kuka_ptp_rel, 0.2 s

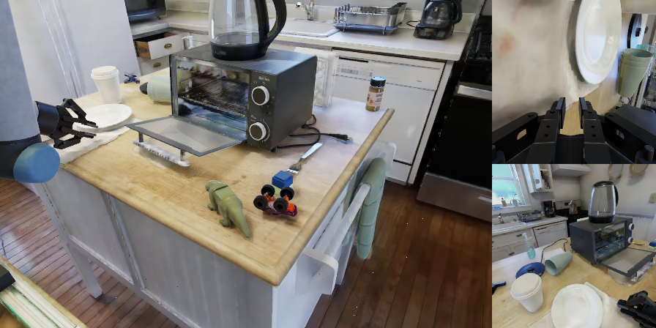R joints -163 -48 150 -244 -103 -86, 414 209 46, 81 1 -59, 58 11 81, 18. Camera 2 -557 419, 70 45 -55, 53 -85 -2

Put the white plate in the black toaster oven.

PTP_REL {A1 1.70, A2 -2.45, A3 -1.60, A4 4.72, A5 5.70, A6 -0.85}
GRIP(17.9)
